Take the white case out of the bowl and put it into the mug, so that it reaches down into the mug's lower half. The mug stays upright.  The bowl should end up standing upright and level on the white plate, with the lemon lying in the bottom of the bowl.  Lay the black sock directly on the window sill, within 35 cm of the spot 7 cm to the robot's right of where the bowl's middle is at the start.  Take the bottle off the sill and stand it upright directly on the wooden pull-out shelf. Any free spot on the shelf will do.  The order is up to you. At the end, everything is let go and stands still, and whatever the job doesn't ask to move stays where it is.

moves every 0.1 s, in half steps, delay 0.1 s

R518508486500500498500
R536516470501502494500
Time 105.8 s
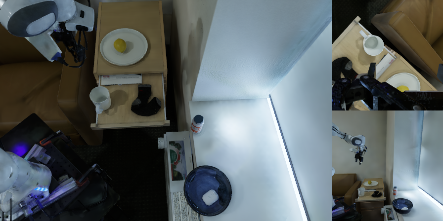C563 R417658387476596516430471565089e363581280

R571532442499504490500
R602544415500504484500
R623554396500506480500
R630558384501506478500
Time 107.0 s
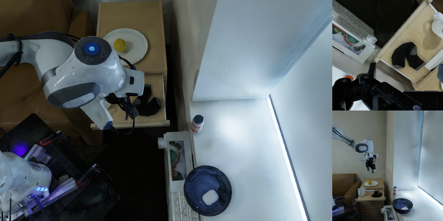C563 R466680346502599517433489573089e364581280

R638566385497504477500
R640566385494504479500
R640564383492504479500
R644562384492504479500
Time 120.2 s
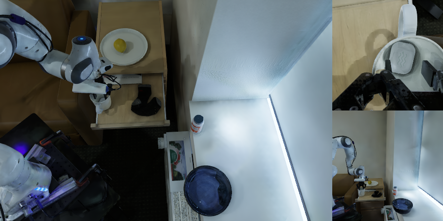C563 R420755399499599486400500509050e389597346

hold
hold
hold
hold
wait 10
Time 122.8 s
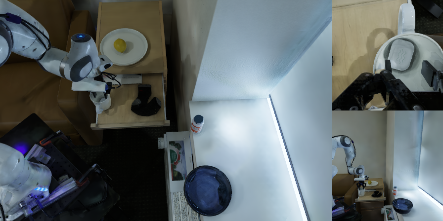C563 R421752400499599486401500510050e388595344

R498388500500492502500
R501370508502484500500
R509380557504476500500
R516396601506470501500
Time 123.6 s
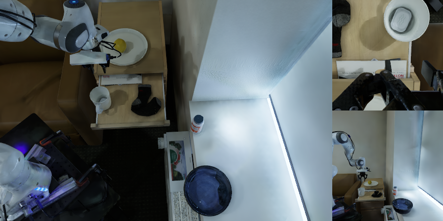C563 R423726420501600492400501493052e385590337

R536532695504464504536
R537532698503464506526
R538528694503466506516
R537524687505468509507
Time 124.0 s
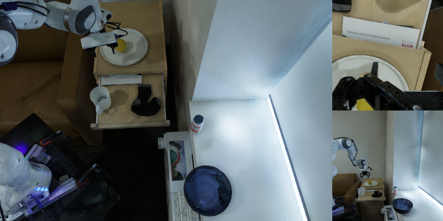C563 R426728446503600495403502477086e388602352

R534520671505470509500
R534520655505472509500
R531516632505476509500
R529516614503480508500
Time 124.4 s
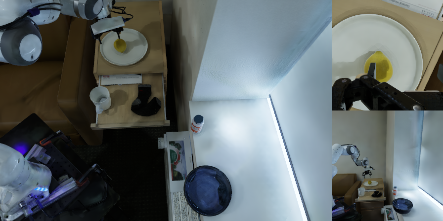C563 R429729468503600498407502463089e392618364

R524512587503486506500
R522510569503488506500
R519508546503492506500
R517504528503494506500
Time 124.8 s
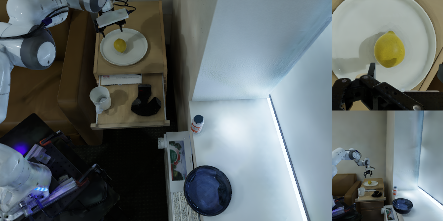C563 R431731479503600499409502458089e394630370

R516502518501496506500
R515500510501496506500
R513498508501496508500
R511500505501496508500
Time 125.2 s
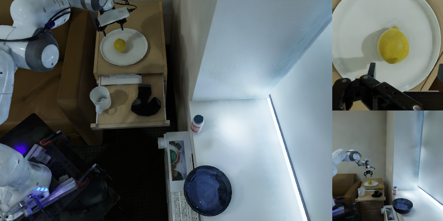C563 R432731481503600499410502457089e394634371

R512500503501498506500
R508502503
hold
R494502503
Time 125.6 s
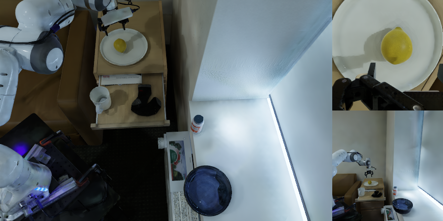C563 R434731482500600500410500456089e396636371

R492500501
R494498499
hold
hold
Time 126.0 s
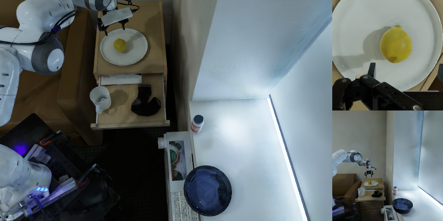C563 R433732482499600500410499456089e397637371

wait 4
R502498496
R502498496
R502498496
hold
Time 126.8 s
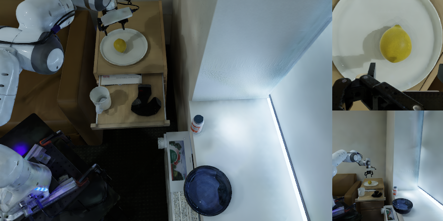C563 R433732482500600500410500456089e396637371

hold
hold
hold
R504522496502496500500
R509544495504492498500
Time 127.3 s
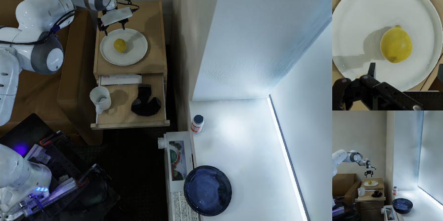C563 R433732482500600500410500456089e396637371

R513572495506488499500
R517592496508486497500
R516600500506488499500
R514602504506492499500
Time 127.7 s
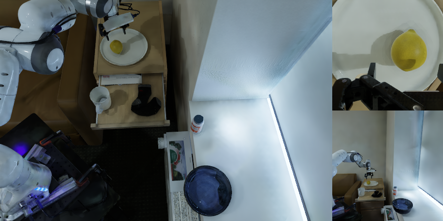C563 R434740480501600501412501452089e397637371

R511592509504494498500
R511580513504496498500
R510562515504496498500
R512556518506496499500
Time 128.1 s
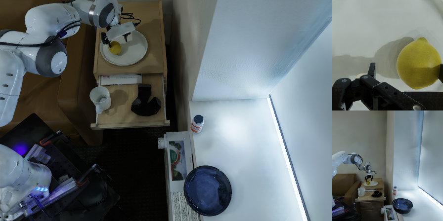C563 R434750479501600501413501451089e397641372

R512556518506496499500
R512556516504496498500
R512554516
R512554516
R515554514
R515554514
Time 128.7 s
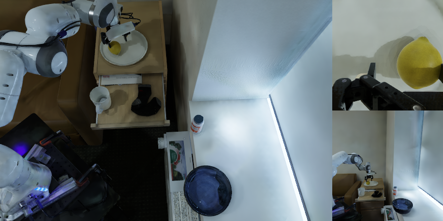C563 R434750480501600501413501451089e397642372

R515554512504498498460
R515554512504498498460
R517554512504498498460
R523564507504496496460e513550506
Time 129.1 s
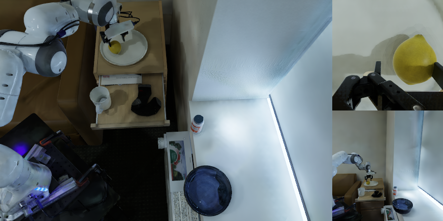C563 R432748480500600501413500451070e397641372

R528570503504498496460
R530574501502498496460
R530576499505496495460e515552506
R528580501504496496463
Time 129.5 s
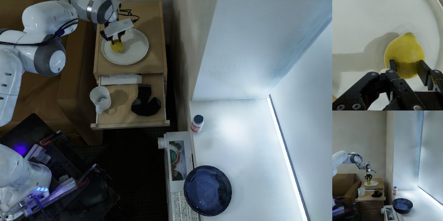C563 R432746481499600501413500451037e396640372

R526582501502496496466
R524584501502496496468
R518588498502496496473
R507594493500496498482
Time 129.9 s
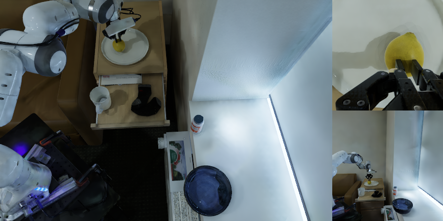C563 R435744482501600504413502451012e397640372

R495596491
R491594491
R491592491
R491592491
R491592491
R491592491
R491592491
R491592491
R491592491
R491592491
R491592491
R491592491
R491592491
R491592491
R491592491
R491592491
R491576491498496500540
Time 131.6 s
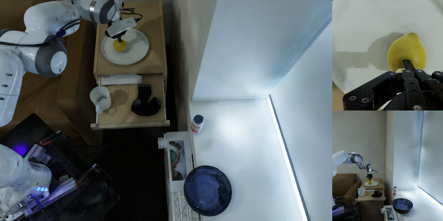C563 R436745482501600504413503451000e398640372

R491560491498496500540
R489548489496496502540
R487534488496496502540
R485530488496496502540
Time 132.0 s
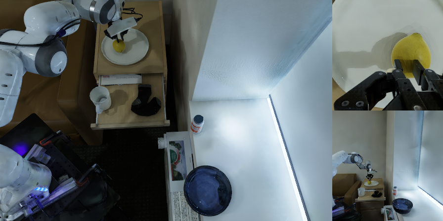C563 R437744482502600505413504451028e398640372

R485524488496496502540
R487522490496496502540
R491520493498496502537
R493516495498496500527
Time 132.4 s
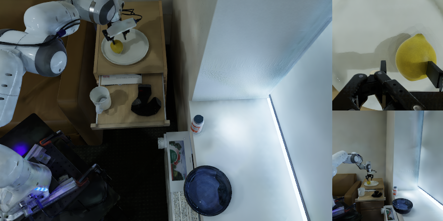C563 R436746481501600504413503451067e397640372

R496512500500496500517
R498508502500496500508
R498506504
R500504504
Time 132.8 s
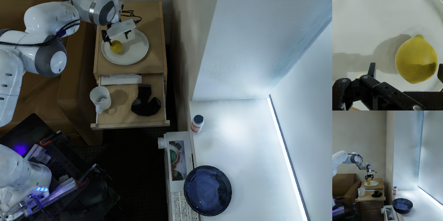C563 R435747481501600503413502451089e397640372

R502504502
R506504503
R506504501
R506504503
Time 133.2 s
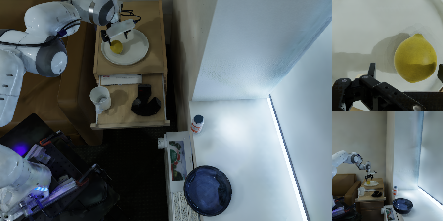C563 R435747481501600503414502450089e398640372

R502504502
R500504504
R499502506
R499500506
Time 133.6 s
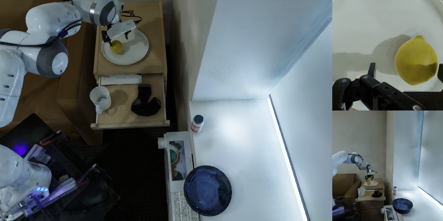C563 R435747480501600502414502450089e398641372

R501500506
R501500506
R502500504
hold
hold
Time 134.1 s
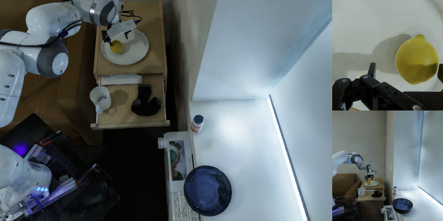C563 R435747481501600503414502450089e398641372

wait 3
R485500490496498500500
R468502480494494501500
R466516478494494501500
R469530474492494501500
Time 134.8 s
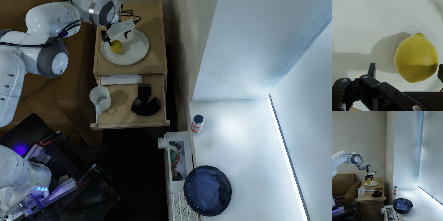C563 R434748481501600503414502449089e398641372

R480540478494496501500
R490546483
R495544487
R499538490
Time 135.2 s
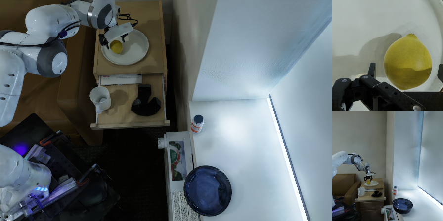C563 R430753479500600500415500447089e397643373

R501524494
R500510496
hold
R502496498
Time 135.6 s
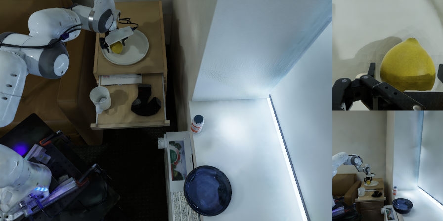C563 R430758478500600500415500447089e397645373

R502496498
R502496498
R502498496
R502498496
R502498496
R502498496
R502498496
R502498496
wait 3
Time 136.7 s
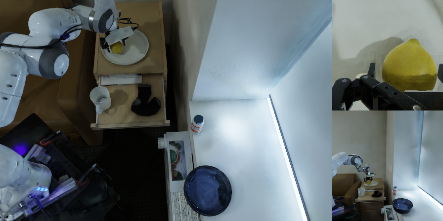C563 R431757478500600500415500447089e397645373

hold
hold
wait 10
R498500500500500500460
R498500500500500500460
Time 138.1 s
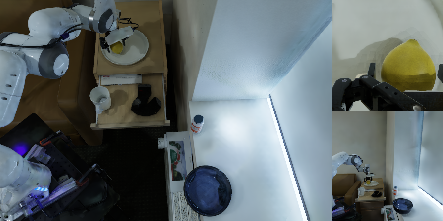C563 R430757478500600499415500447087e397644373

R498500502500500500460
R498500502500500500460
R498502502500500500460
R498504500500500500460
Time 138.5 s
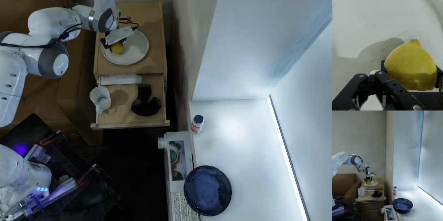C563 R431757478500600500415500447061e397644373

R498502500500500500460
R498502502500500500460
hold
hold
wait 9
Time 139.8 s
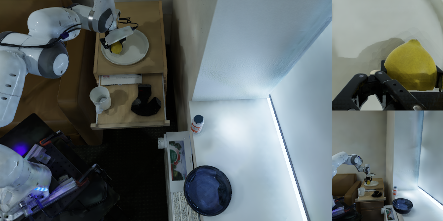C563 R430757478500600499416500446061e397643373

R504478496500508500490
R507456493500514500490
R510412483500526500490
R513370473500534500490
R519340454500540502490
R522328434498544502490
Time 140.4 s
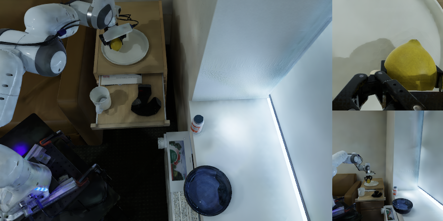C563 R431749479501600501411501455061e397638371

R532342401498548504490
R539360372498550504490
R549398339497552506490
R556428317497554506490
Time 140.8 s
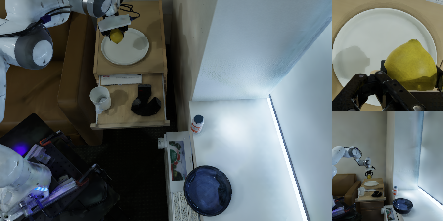C563 R438728469503600500403503474061e396620364

R561454308501554506490
R561468306504554504490
R559472307505554505490
R556470311506556503490
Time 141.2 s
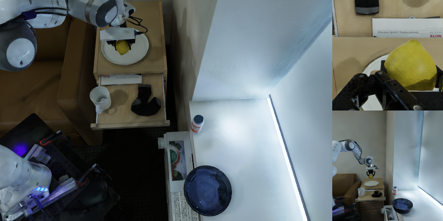C563 R449722444502600497400502498061e396605351

R554466317506556503490
R555464321508556503490
R557464325508554503490
R558466330508554503490
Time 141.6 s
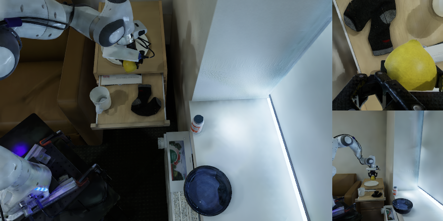C563 R461721418501600496403502523061e396595339

R562468332508554501490
R565470336508554501490
R569472341510554501490
R573472343510554499490
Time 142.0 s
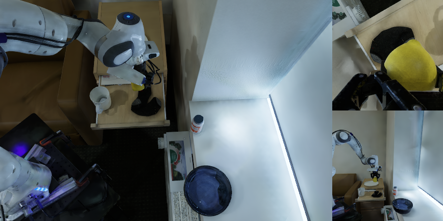C563 R472719392500600496411502546061e397589328

R578472348508554499490
R580474350508554499490
R585476355508554499490
R589478357508556499490
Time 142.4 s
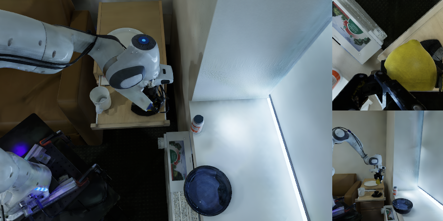C563 R485717368500600496425502566061e399587321

R595480360508556499490
R599480362508554499490
R606480365506554499490
R614484366504554498490
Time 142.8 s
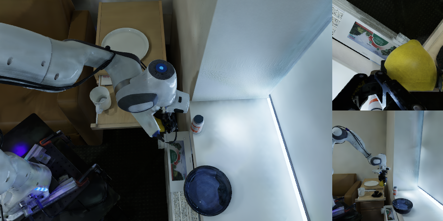C563 R498716344500600498444501583061e402587316

R618490367502554500490
R622494365502554500490
R626496366502552500490
R629496364502552502490
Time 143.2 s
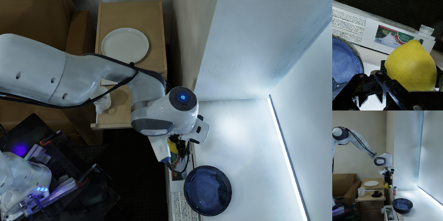C563 R512714323500600499467501594061e409590315

R626500368502552502490
R626504370500550502490
R614526388500544500490
R601548407500536500490e596582489
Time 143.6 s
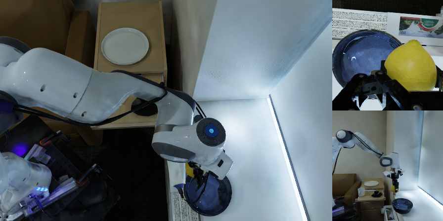C563 R527714302500600500490500599061e420597314

R578576437502524500490e588582490
R561596459502516502490
R546604481504510500490
R541604495504506498490
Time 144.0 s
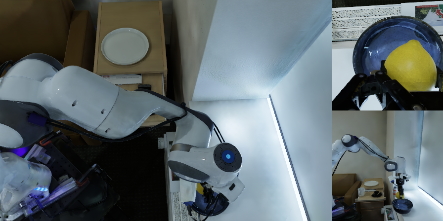C563 R535725291498600498501502600061e430607314

R536590500504504496490
R532574502505502495490
R530558499505502495490
R528548499505502495490
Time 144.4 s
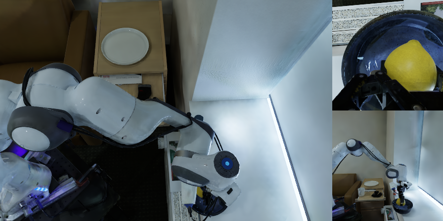C563 R536740291497600498503502600061e437615315

R529538497505500495490
R529530497505500495490
R527518497507500493490
R527508497507502493490
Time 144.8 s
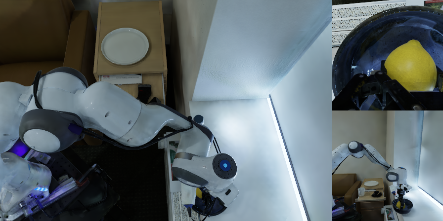C563 R536747291497600497503503600061e439619315

R524500499507502495490
R524494499507502495490
R522494499507500495490
R522496499507500495490
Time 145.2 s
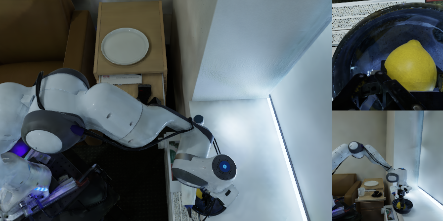C563 R537747291498600498503503600061e440620315

R518498498504500496522
R512500497502500498522
R506502501500500498522
R502502502500500500514
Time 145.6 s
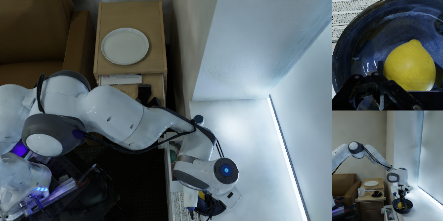C563 R539747290500600500503500600074e440620314

R498504504
R498504502
R496504500
hold
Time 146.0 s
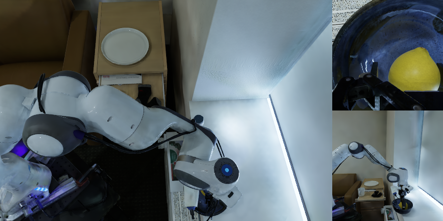C563 R540747291500600500503500600083e440620314

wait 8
R498472500504500500500
R498446500510500499500
R498404500516500500500
R494368501524500501500
